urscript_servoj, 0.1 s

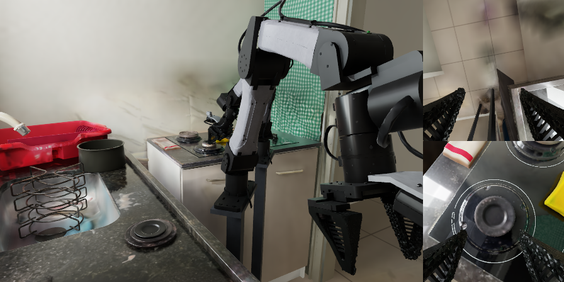R joints -37 78 29 -10 -13 -20, 255 -347 29, 53 -12 -84, -23 -97 0, 84. L joints 126 115 101 -57 0 -1, -274 573 137, -19 27 -95, 80 60 0, 93. Camera -186 922 348, 33 -91 -23, -94 -34 0
servoj([-0.6444, 1.3634, 0.4989, -0.1687, -0.2288, -0.3528]) # right
rq_move(27) # right
servoj([2.1977, 2.0054, 1.7704, -1.0001, -0.0010, -0.0163]) # left
rq_move(2) # left

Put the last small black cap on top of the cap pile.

servoj([-0.6159, 1.4531, 0.5622, -0.1529, -0.2108, -0.3259]) # right
rq_move(28) # right
rq_move(0) # left
